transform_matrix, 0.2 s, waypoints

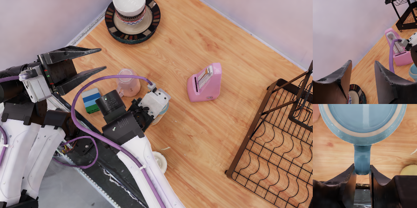R 179 117 104, 45 7 -89, 2 -100 -7, 17. L 209 246 332, 72 -67 19, -46 -67 -59, 36. Camera 132 2 763, 19 17 -97, 65 -76 0
right matrix: 0.893 0.020 0.450 0.179 -0.013 -0.997 0.071 0.117 0.450 -0.069 -0.890 0.104; gripper: 0.017
left matrix: -0.519 -0.462 0.719 0.209 -0.332 -0.666 -0.668 0.246 0.788 -0.585 0.192 0.332; gripper: 0.036

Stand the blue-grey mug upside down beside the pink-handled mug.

right matrix: 0.825 -0.003 0.565 0.198 0.007 -1.000 -0.014 0.108 0.565 0.016 -0.825 0.094; gripper: 0.000
left matrix: -0.518 -0.463 0.719 0.209 -0.332 -0.666 -0.668 0.246 0.788 -0.585 0.192 0.332
